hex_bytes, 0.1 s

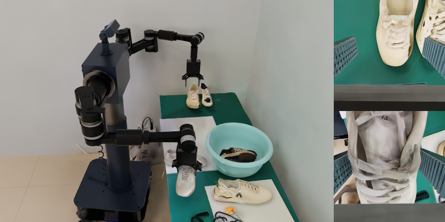R 100 1137 1119, 5 97 25, 98 -1 -19, 74. L 183 1133 1976, 0 100 5, 100 0 1, 83. Camera 1277, 0 56 83, 100 0 0

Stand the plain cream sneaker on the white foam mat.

7B37FD8DC80080080099C86781E82F808821805011
